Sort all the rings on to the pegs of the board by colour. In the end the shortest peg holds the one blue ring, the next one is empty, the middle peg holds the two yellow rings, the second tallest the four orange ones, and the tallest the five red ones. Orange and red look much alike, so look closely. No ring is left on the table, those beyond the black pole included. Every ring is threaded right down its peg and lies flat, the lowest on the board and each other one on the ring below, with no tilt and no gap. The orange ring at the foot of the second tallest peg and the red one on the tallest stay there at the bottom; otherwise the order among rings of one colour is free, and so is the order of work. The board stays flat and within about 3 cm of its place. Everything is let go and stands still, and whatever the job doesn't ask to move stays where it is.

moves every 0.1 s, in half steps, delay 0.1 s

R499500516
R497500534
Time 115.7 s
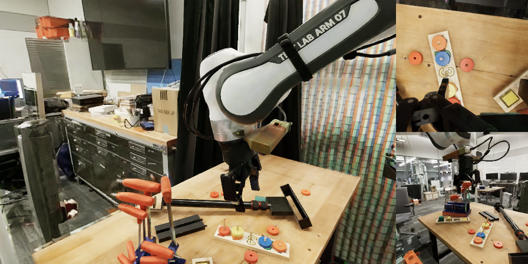C515 R529578366526597497442513420081e601468301

R495500562498496502500
R495500586498492504500
R493524610496486506495
R492548624495484508495
R493590610493480509494
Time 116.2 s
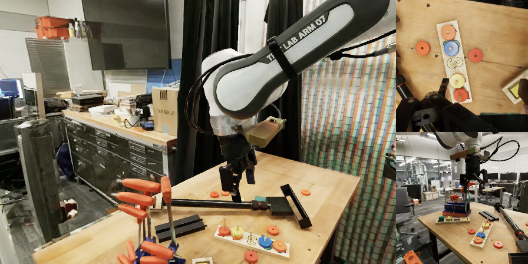C515 R529578377523597497444511418078e598468306

R493622588491476511500
R495644560491474509500
R495654538491476509500
R496638520493480509500
R499618510493484509500
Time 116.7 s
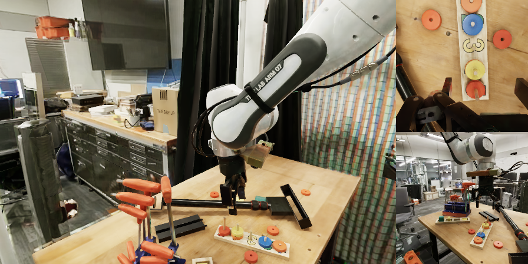C515 R528600390518598495455504411074e587470320

R502586504495490508500
R502560502498494506500
R504538500
R504526500
R504518500
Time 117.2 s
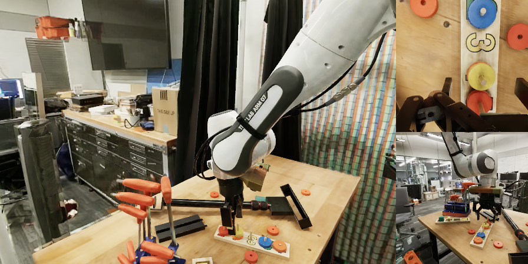C515 R527615391516599494459501409074e580474329

R506514498
R506510498
R508506499
R508504499
R508502499
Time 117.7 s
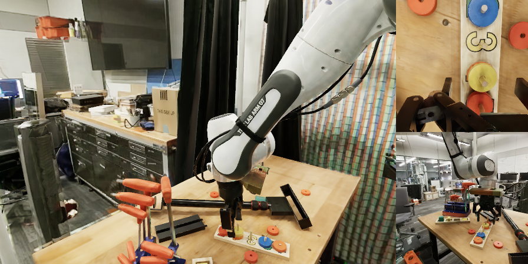C515 R527617391516599494459501409074e579475330

R508502499
R508502499
R506500498
R502498498
R500496498
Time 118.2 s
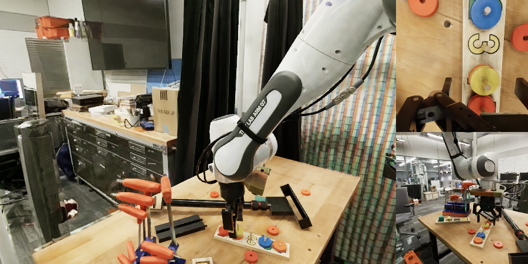C515 R528618391515599494460500408074e579475330

R498496498
R500496498
R500496498
R500496498
R500496498
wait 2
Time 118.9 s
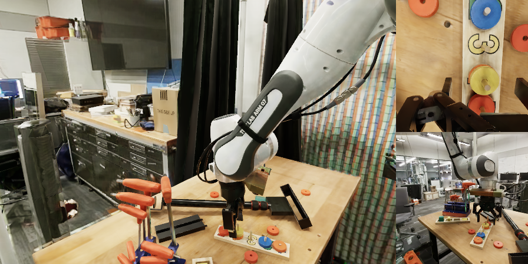C515 R528617391514599494460500408074e579475330

hold
hold
hold
R498500500500500500460
R498500500500500500460
R498500500500500500460
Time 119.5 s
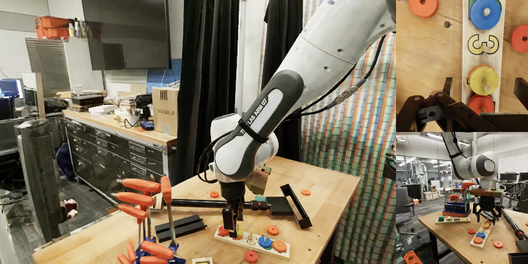C515 R528617391514599494460500408068e580475329

R498500500500500500460
R498500500500500500460
R498500500500500500460
R498494500500500500463
R498486500500500500465
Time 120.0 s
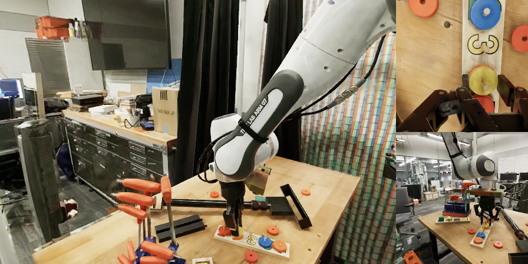C515 R528617391514599494460500408035e580474329

R498476500500500500465
R498464500498500500465
R500450498
R502436496
R519442488506500502490
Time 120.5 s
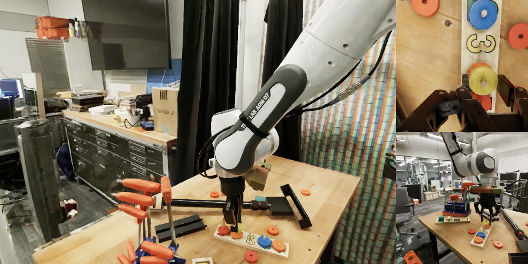C515 R527613392513599495460500409035e582473327

R536452481511500507490
R553474470519500514490
R565490467527500518490
R562506473527500516490
R556514478521500512490
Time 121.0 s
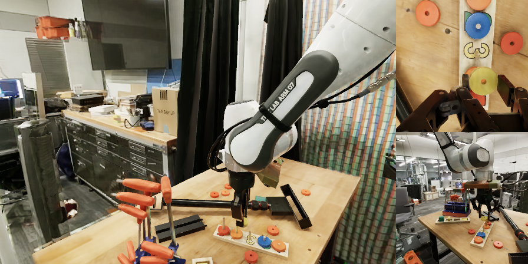C515 R531607388506600502460505409035e589470318

R537516487515502507490
R522516498510502503490
R512512505506502500490
R507508509
R505506512
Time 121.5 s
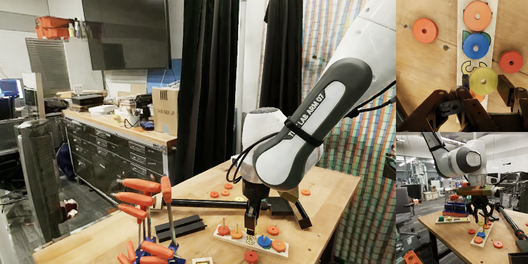C515 R537610385501600509461508408035e594468314

R505504512
R505504512
R505504512
R505504514
R503504512
R501504508
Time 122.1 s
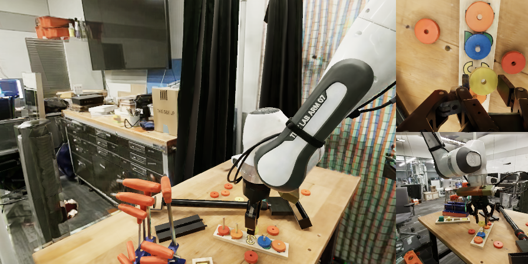C515 R537610385502600510460510409035e594468314

R500504504
R498502502
hold
hold
hold
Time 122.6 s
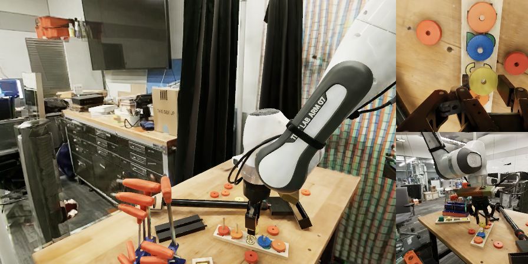C515 R538611386502599510459510409035e593469315

R498498502
R498498502
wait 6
R496506502
R494508505
R494510505
R494508504
R496508502
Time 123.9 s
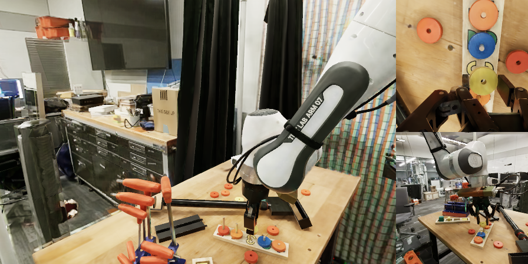C515 R537611387502599510459510409035e593469315

R498506502
R498504502
R498502502
R496502504
R496502504
R496502504
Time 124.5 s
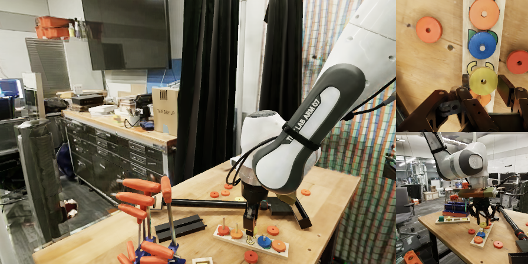C515 R537612387502599510460510409035e592469317

R496504504
R496504504
R498506504
R498506502
R498508502
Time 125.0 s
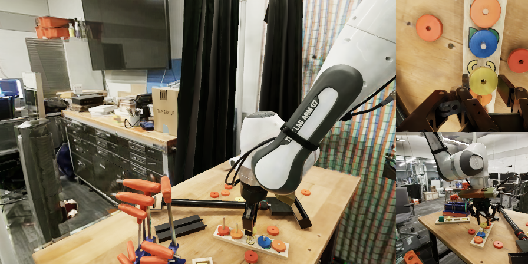C515 R536613387502599510460510409035e591469317

R500506502
R500504502
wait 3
R500502500494502502490
R498502498486500503490
R498504496480500500490
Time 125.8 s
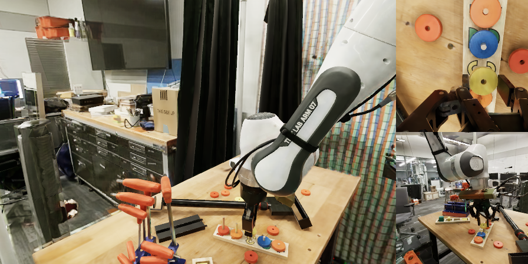C515 R536614388502600509459509409035e590469318

R500506494476496496490
R501512492479496490490
R501516492481496486490
R501520490485496489490
R503522490489496491490
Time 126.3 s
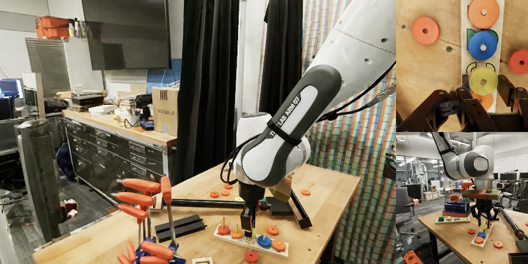C515 R536615388505600501458503409035e588470321

R501524490493496493490
R501522490494496496490
R501514492494496496490
R499508492
R498502494496496498514
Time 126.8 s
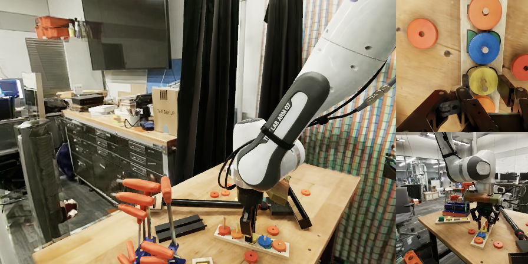C515 R537619388507600498458501409035e585472325

R499502492496496498509
R499500492496496498521
R499500492496496500516
R501490492496496500511
R503482492
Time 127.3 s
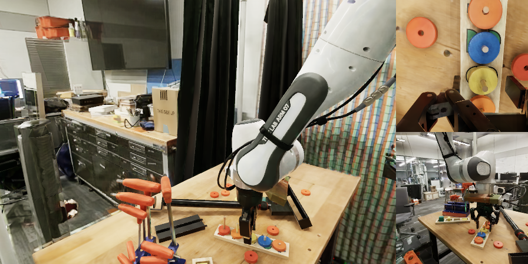C515 R537620388508600498459501409055e585472325

R515476489498498498505
R525472484
R544472475496500496515
R563474469496500496511
R584482459496500494511
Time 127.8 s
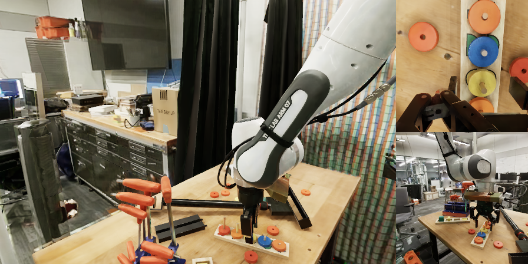C515 R539618387510599496459500409067e586471324

R598486452497500492500
R592494453496498494500
R578498458
R553502468
R534506477
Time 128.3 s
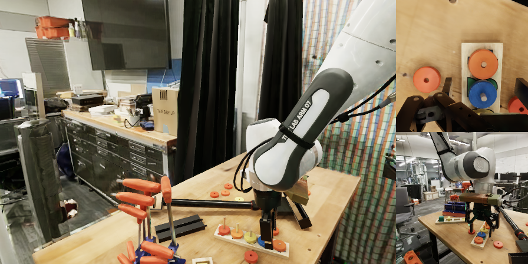C515 R552619381515599493459500409073e591470320

R521504486
R513504491
R510502497
R510500497
R510500499
